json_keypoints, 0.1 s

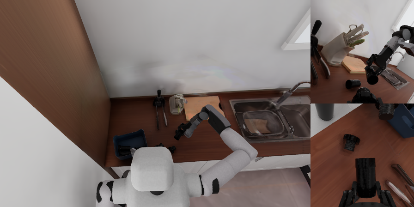R 403 -210 141, -7 51 -86, 62 70 36, 41. L 289 -30 134, 67 -74 -4, -61 -59 52, 56. Camera -112 15 1281, 57 -4 -82, -7 -100 0
{"right": {"points": [411.5, -271.0, 244.2, 384.2, -231.4, 130.1, 421.8, -189.2, 151.9]}, "left": {"points": [207.6, 57.9, 139.4, 265.4, -52.8, 154.1, 311.7, -8.2, 114.5]}}

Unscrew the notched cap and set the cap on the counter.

{"right": {"points": [408.5, -289.5, 223.3, 387.5, -239.1, 115.9, 399.8, -224.7, 122.2]}, "left": {"points": [213.3, 46.2, 122.7, 283.9, -52.3, 121.2, 305.9, -30.4, 106.9]}}
